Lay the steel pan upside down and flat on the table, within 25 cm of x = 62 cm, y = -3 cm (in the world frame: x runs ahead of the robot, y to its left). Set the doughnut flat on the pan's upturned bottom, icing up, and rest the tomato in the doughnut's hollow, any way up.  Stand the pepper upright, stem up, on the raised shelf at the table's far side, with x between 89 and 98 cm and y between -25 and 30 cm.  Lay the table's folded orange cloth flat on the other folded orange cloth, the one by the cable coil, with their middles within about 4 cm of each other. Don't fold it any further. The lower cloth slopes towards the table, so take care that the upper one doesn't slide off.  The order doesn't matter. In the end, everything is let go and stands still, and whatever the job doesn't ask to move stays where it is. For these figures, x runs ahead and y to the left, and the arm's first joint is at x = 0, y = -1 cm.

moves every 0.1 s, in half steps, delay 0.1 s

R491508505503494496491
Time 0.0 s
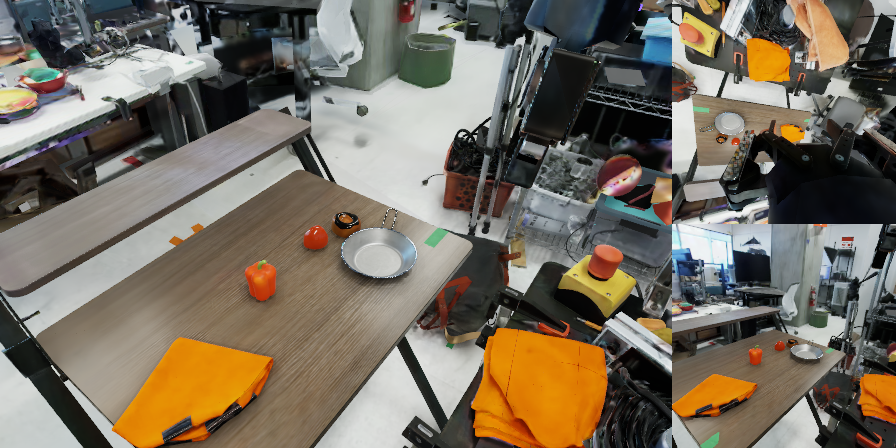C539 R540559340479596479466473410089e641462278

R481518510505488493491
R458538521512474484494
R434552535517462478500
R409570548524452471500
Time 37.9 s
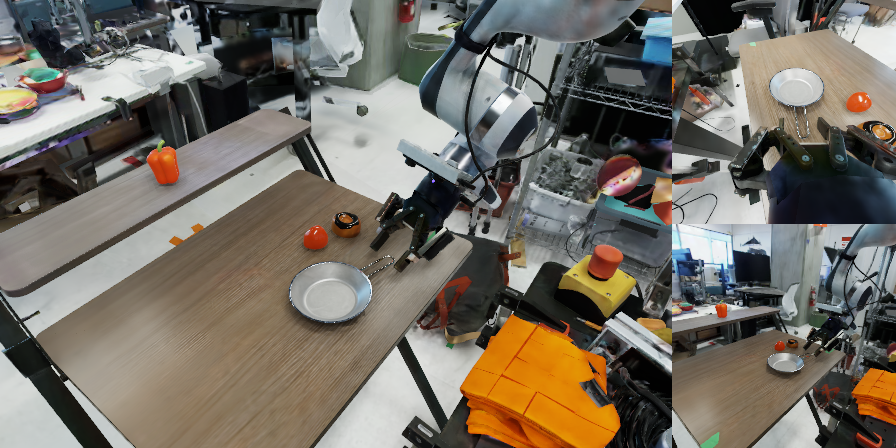C539 R520638398436561454443502582062e580504356

R484530502493496505500
R488520504494496501500
R493516505494498499500
R497516504
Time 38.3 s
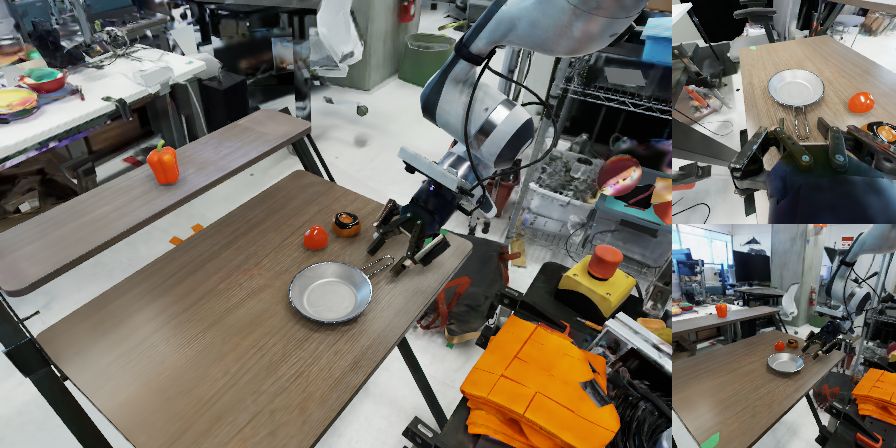C539 R518640398434558452442501582062e580508358

R498518502494498499500
R500518502494498497500
R502516502
R504510501
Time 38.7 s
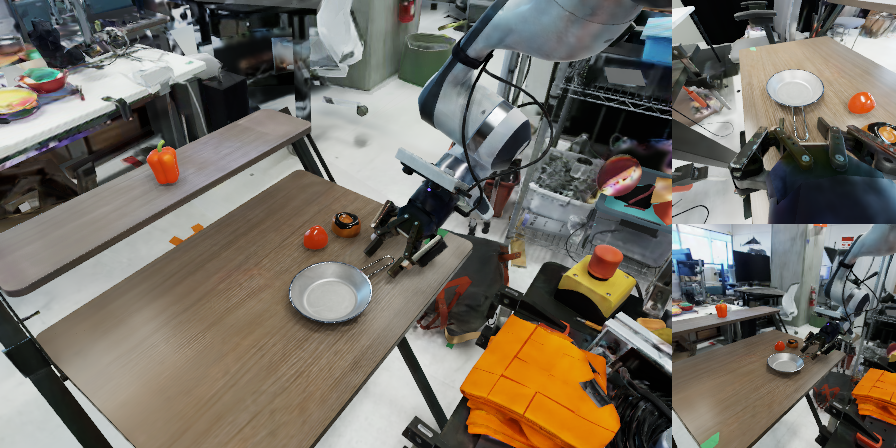C539 R517641398434557451442502581062e580510359

R504504499
hold
R501498496
R503498496
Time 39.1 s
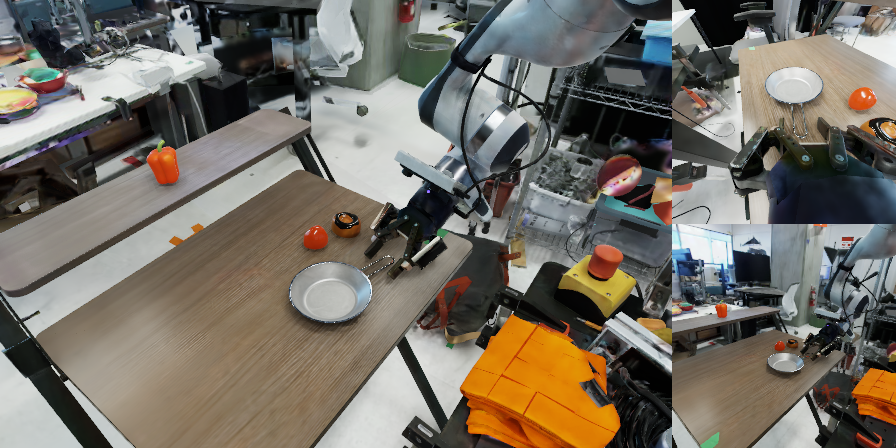C539 R517643399434556451442504582062e580512359

R501498496
R501498496
R502496498
R502496500
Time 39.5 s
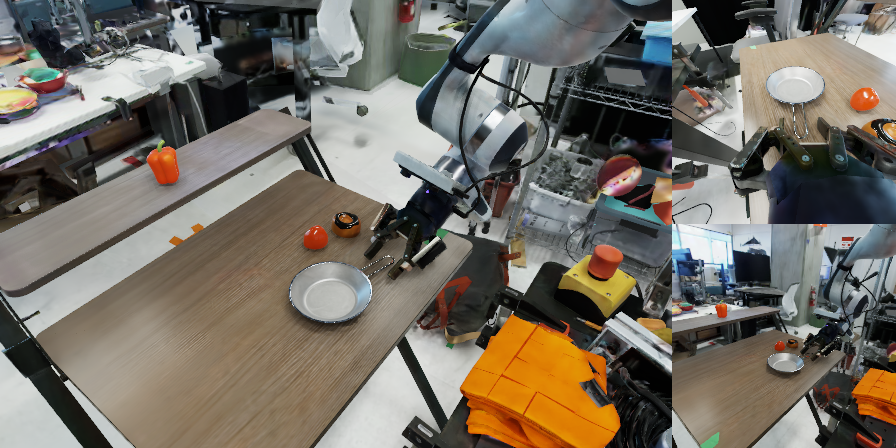C539 R518643399435557450441504581062e579512359

R502496500
R502496500
R502496498
R502496498
R502494498502500500460
R502494498500500500460
R502496498500500500460
R501498496500502500460
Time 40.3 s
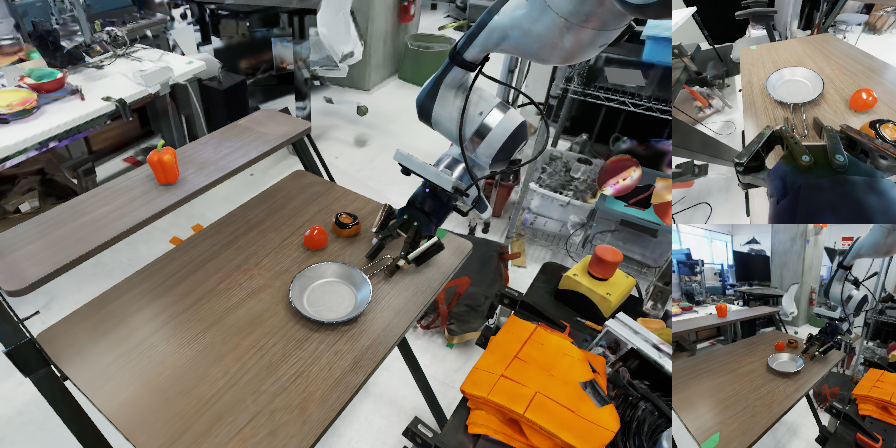C539 R518642399435557450441504581043e579511359

R501498496500502500462
R501498496500502500473
R500482498504502498477
R496464501507500495478
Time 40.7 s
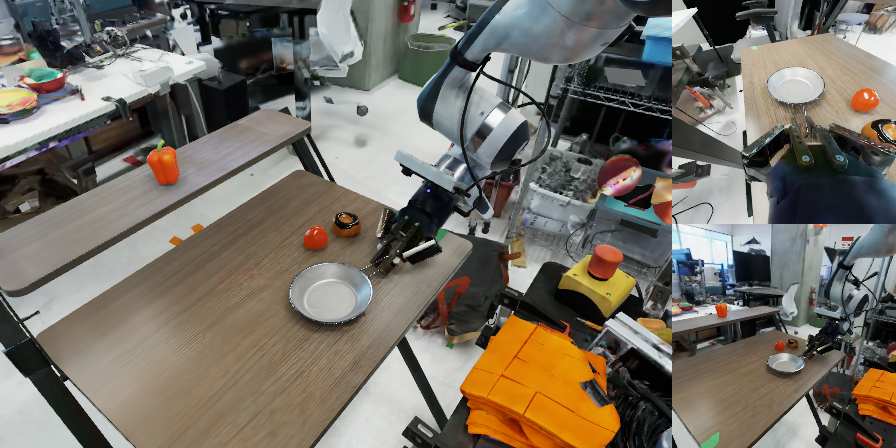C539 R518642398435557450441505581022e579510358

R494428501513500488478
R492396497518500482490
R487374492526500468490
R484362484533500461490
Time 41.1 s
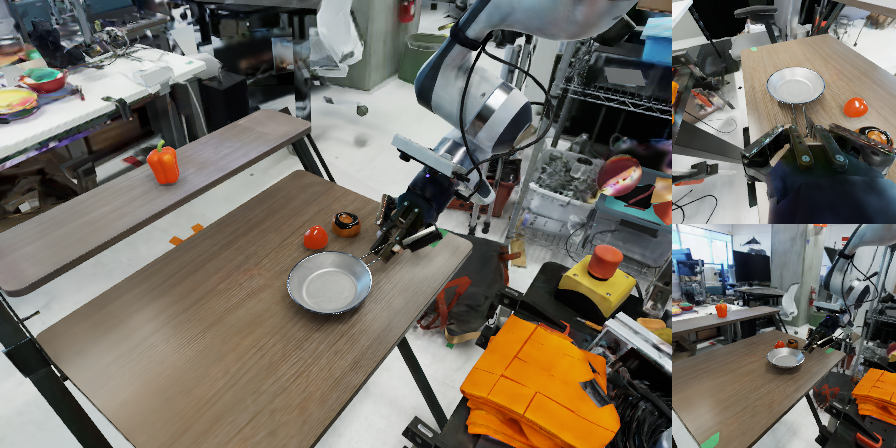C539 R517633399438563453441503581022e579501353

R476372473542500448490
R473388465549500439490
R471406461556500434490
R471420461560500432490
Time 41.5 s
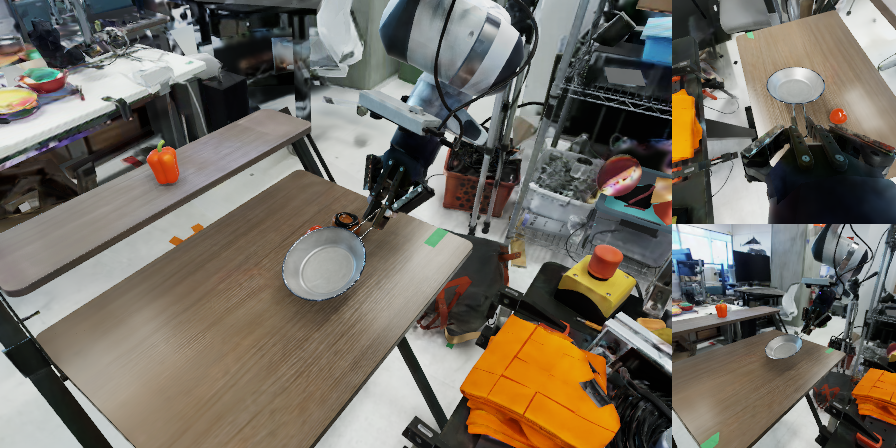C539 R514615397460586468441503581022e575482335

R469432466562500432490
R470440474564500431490
R467452480564500431490
R464462488566500431490
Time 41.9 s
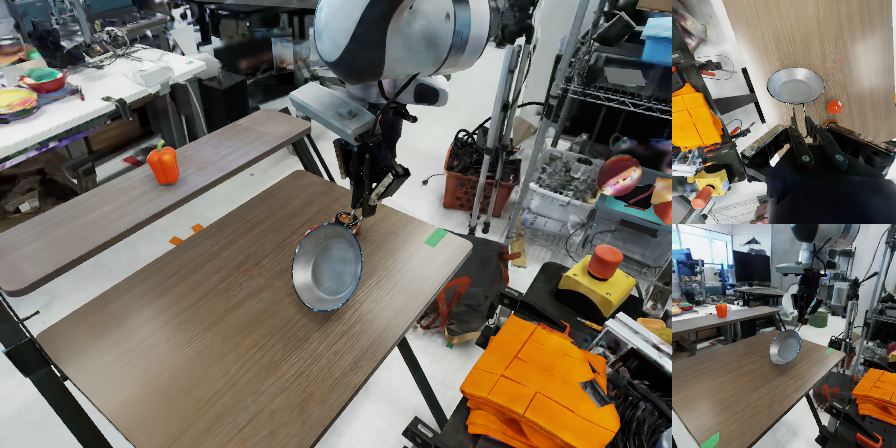C539 R509604391497600496440501580022e571473315

R461474493567500429490
R458484499567500425490
R449498509570498420490
R442508516572496418490
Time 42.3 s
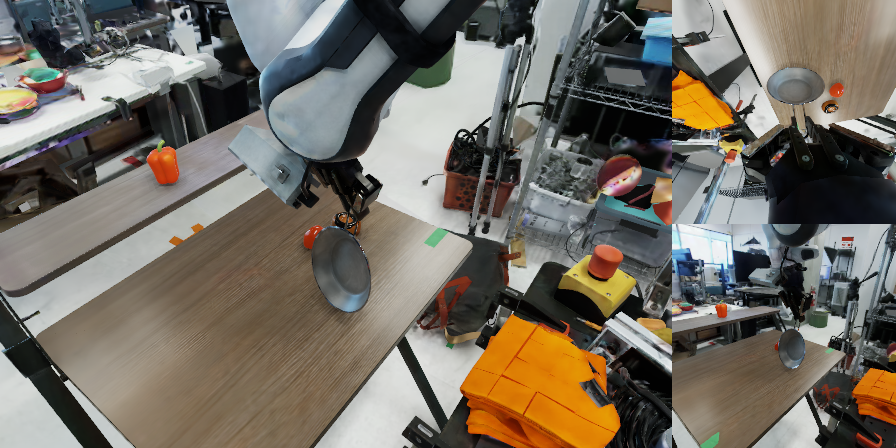C539 R507600384532591526439499580022e562476301

R434516519574496418490
R430520517576494416490
R427522515572492420490
R427524509567492425490
